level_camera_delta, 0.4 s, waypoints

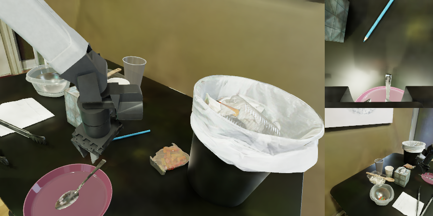R -125 402 362, -3 92 38, 90 19 -39, 26. Camera 474, 8 53 84, 99 -15 0

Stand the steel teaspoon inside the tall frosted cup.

R529512527427499512499
